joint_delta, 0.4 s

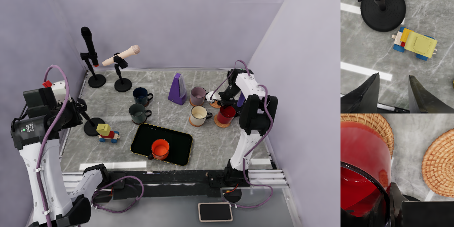R joints -5 119 99 -77 -14 -110, 384 -329 83, -8 25 -96, 97 25 -2, 6. L joints 15 53 81 -74 1 0, 191 359 300, 67 17 -72, 25 -97 1, 30. Camera -124 7 858, 51 -3 -86, -2 -100 2

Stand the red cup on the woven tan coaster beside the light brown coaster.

R501485478512491500494 L500500500500500500501
